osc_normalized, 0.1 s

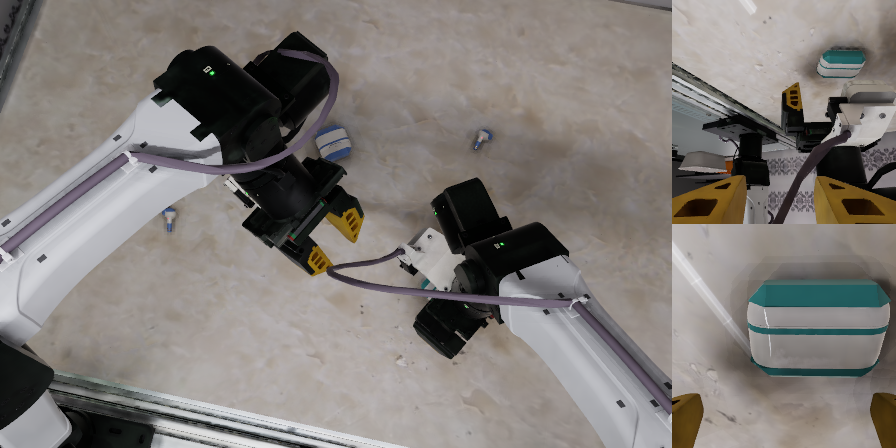R 260 -143 32, -5 -2 -100, 86 -50 -3, 82. L 272 22 177, -31 -57 -76, 88 -48 0, 29. Camera 151 -7 779, 24 6 -97, 21 -98 -1

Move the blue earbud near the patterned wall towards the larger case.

[0.074, 0.007, 0.007, 0.010, -0.021, -0.098, -0.36, 0.000, 0.000, 0.000, 0.000, 0.000, 0.000, 0.40]
